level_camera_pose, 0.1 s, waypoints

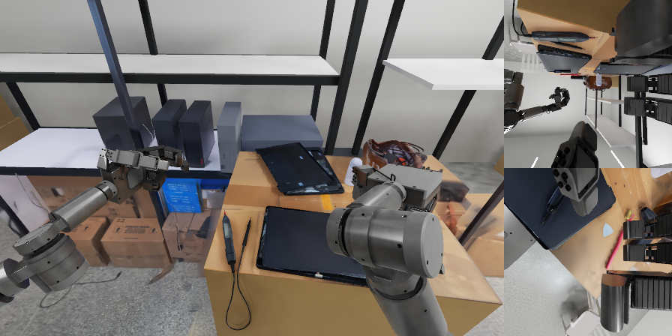R 311 394 380, 8 100 3, -98 8 -21, 48, tips -59 -62 139, -70 -116 136, -47 -137 136, -6 -90 64. L -200 348 498, 97 -15 -18, 23 51 83, 53, tips -57 80 131, -66 138 125, -45 168 130, -11 105 33. Base. Camera 534, 0 58 81, 100 0 0
R578598345508600503402508479048t500500500i500500500m500500500r500500500 L450587374597485482523551583053t500500500i500500500m500500500r500500500 B500500500

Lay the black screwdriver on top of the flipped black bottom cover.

done
